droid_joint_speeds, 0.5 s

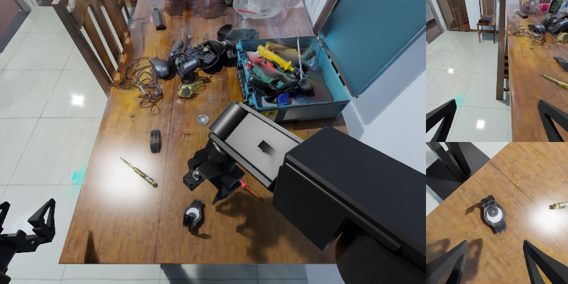R joints -72 27 92 -60 32 71 -55, 578 -166 106, -36 41 -84, 74 67 1, 68. L joints -4 -4 2 105 5 0 -31, 557 230 115, 94 1 -35, 2 -100 1, 99. Torso joints 20. Base. Camera 421 -180 611, 49 -2 -87, -5 -100 0

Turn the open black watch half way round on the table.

[-0.18, -0.15, 0.46, -0.07, 0.40, -0.42, -0.35, 0.30, 0.00, 0.00, 0.00, 0.00, 0.00, 0.00, 0.00, 0.01, 0.000, 0.000, 0.000, 0.000]
